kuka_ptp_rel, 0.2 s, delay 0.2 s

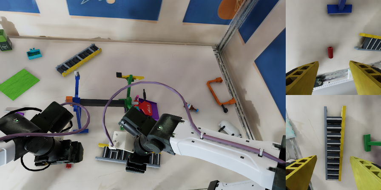R joints 53 86 54 -44 -6 -26, 168 -59 58, 4 25 -97, 98 -18 0, 77. L joints -36 74 45 -55 9 -35, 161 155 63, 0 -19 -98, -1 -98 19, 70. Camera -1 -2 699, 53 -14 -84, -8 -99 12

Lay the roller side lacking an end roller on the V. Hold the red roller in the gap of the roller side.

R: GRIP(78.2)
L: PTP_REL {A1 -0.17, A2 0.03, A3 0.13, A4 -0.16, A5 -0.26, A6 -0.13}
L: GRIP(70.3)
